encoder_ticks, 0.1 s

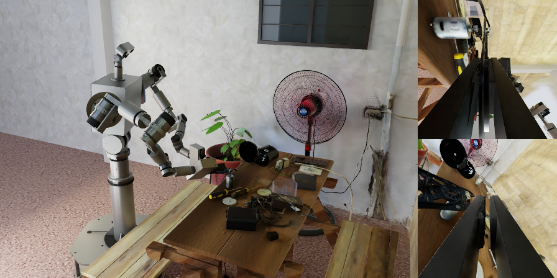R joints -29 35 -10 -111 -60 51 94, 500 -232 148, 73 66 -17, 58 -47 67, 5. L joints 41 98 -20 -67 -111 -41 -22, 435 -114 95, 67 -74 0, 0 0 100, 7. Camera 617 -1835 875, -10 93 -34, 99 11 0
1718,2446,1931,789,1362,2624,3120,5,2517,3159,1826,1283,779,1578,1801,7

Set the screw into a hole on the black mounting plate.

1718,2454,1949,793,1392,2619,3192,3,2517,3159,1826,1283,779,1578,1801,0
